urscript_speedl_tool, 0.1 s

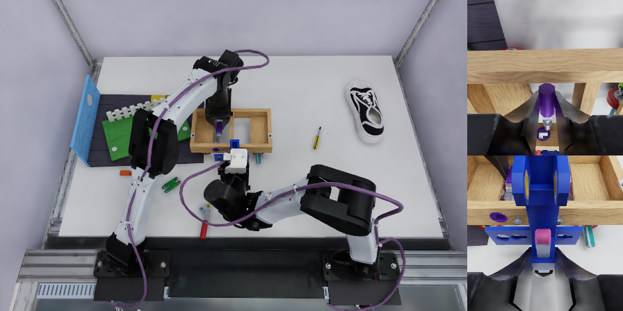R -13 879 453, 0 20 98, 100 1 -1, 24. L -61 878 598, 0 98 22, 100 1 -3, 18. Camera 955, -2 88 48, 100 2 0

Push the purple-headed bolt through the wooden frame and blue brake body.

speedl(in_tool([-0.007, -0.003, 0.015, 0.00, 0.00, 0.00]), a=5) # right
rq_move(220) # right
speedl(in_tool([0.001, -0.010, -0.016, -0.03, 0.09, -0.05]), a=5) # left
rq_move(247) # left
